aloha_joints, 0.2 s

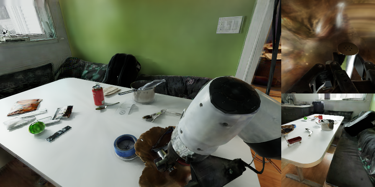R joints 69 30 -30 -135 -47 173 106, 421 317 33, 36 -10 -93, 28 96 0, 33. Camera 242 568 439, 71 -56 -43, -63 -77 -3
[1.200, 0.525, -0.532, -2.362, -0.818, 3.018, 1.844, 0.37]

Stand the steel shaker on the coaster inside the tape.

[1.113, 0.402, -0.446, -2.404, -0.745, 2.942, 1.736, 0.00]
